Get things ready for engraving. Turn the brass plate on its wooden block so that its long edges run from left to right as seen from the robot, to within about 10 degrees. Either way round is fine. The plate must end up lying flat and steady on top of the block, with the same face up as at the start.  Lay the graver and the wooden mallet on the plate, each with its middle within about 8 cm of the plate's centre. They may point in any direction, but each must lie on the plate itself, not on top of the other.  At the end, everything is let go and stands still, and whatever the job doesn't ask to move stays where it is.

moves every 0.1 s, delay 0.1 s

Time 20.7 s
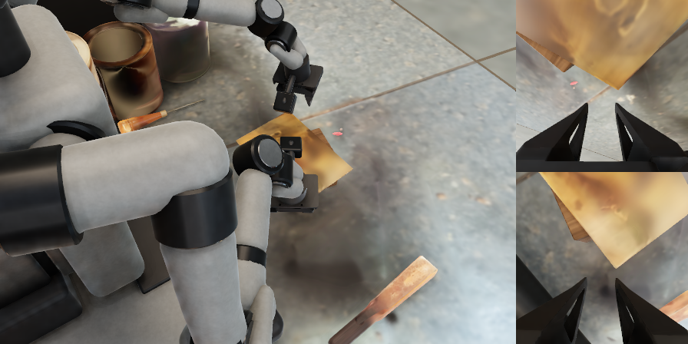C553 R513704386500596527600498505043e492651298 L524704461513599506410509542042e443614438

R505489495499496499500 L498487507501503501500
R495504496 L493504500
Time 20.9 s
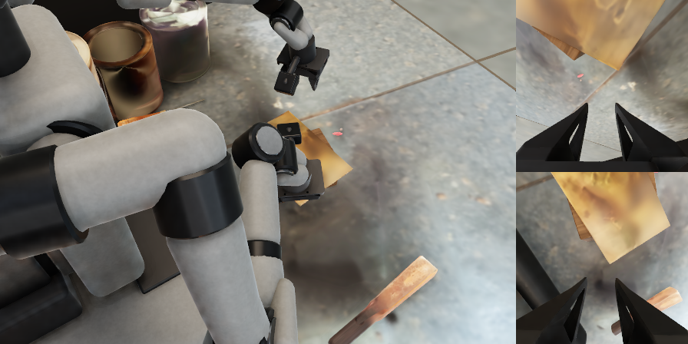C553 R515700385502596527600496508043e496647296 L525699464514599507411510544042e443611439

R496503497 L495506498
R497502498 L496503499
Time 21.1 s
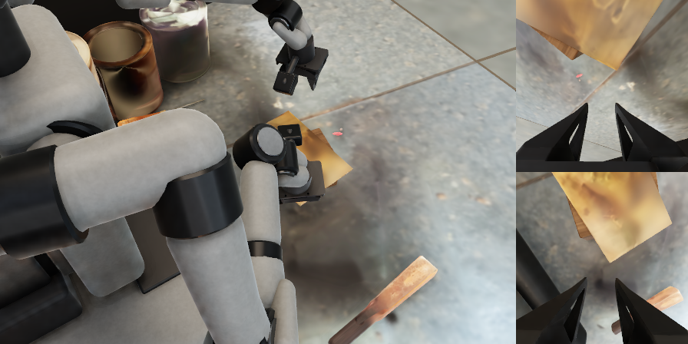C553 R515700385502596527600496508043e496647296 L525700464514599507411509544042e443611439

R496502498 L496502500
R498501498 L497502499
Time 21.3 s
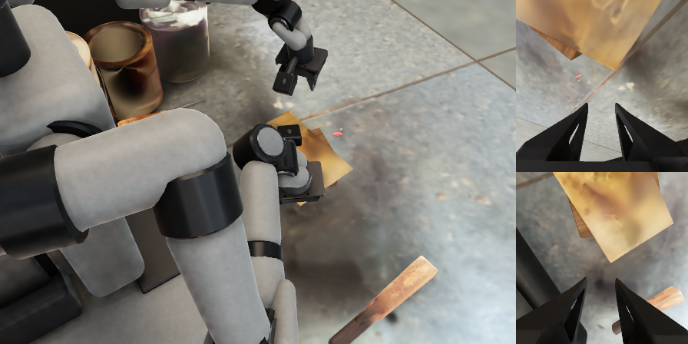C553 R514700385501596527600496508043e496647296 L524700464513599507411509544042e443612439

L497502500
L498501499
